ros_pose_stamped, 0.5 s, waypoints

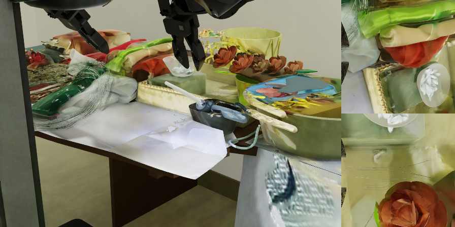R 424 17 132, 34 -1 -94, 0 -100 1, 37. L 280 236 170, 63 -11 -77, -17 -99 0, 17. Camera -598 -873 500, 68 65 -35, 69 -72 0
right_pose: {position: {x: 0.4235, y: 0.0172, z: 0.1325}, orientation: {x: 0.985, y: 0.003, z: 0.175, w: 0.004}}
right_gripper: {position: 0.0374}
left_pose: {position: {x: 0.2799, y: 0.2356, z: 0.1697}, orientation: {x: 0.936, y: -0.078, z: 0.341, w: 0.029}}
left_gripper: {position: 0.0171}

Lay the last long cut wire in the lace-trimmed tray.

right_pose: {position: {x: 0.4213, y: 0.0178, z: 0.1354}, orientation: {x: 0.984, y: 0.000, z: 0.176, w: -0.002}}
right_gripper: {position: 0.0398}
left_gripper: {position: 0.0170}
